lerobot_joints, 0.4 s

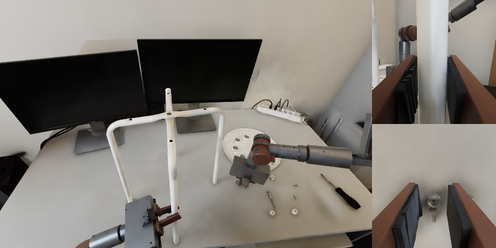R joints -30 61 5 -87 -115 -77 91, 579 -275 20, 0 0 -100, 35 94 0, 20. L joints -65 -89 129 -105 60 -33 -52, 366 23 225, 26 -93 27, -97 -25 7, 19. Torso joints 567. Base. Head 0 42. Camera 152 -2 761, 75 -1 -67, 0 -100 1
{"right_j1.pos": -29.9, "right_j2.pos": 60.6, "right_j3.pos": 5.2, "right_j4.pos": -86.5, "right_j5.pos": -114.8, "right_j6.pos": -77.2, "right_j7.pos": 90.8, "right_grip.pos": 28, "left_j1.pos": -64.6, "left_j2.pos": -89.0, "left_j3.pos": 128.9, "left_j4.pos": -104.6, "left_j5.pos": 60.3, "left_j6.pos": -33.4, "left_j7.pos": -52.4, "left_grip.pos": 27, "t1.pos": 566.8, "forward.pos": 0.0, "left.pos": 0.0, "turn_left.pos": 0.0, "pan.pos": 0.0, "tilt.pos": 42.0}

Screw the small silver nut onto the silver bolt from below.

{"right_j1.pos": -30.2, "right_j2.pos": 60.8, "right_j3.pos": 5.1, "right_j4.pos": -86.2, "right_j5.pos": -115.1, "right_j6.pos": -76.9, "right_j7.pos": 90.6, "right_grip.pos": 25, "left_j1.pos": -64.6, "left_j2.pos": -89.0, "left_j3.pos": 128.9, "left_j4.pos": -104.6, "left_j5.pos": 60.3, "left_j6.pos": -33.4, "left_j7.pos": -52.4, "left_grip.pos": 0, "t1.pos": 566.8, "forward.pos": 0.0, "left.pos": 0.0, "turn_left.pos": 0.0, "pan.pos": 0.0, "tilt.pos": 41.8}
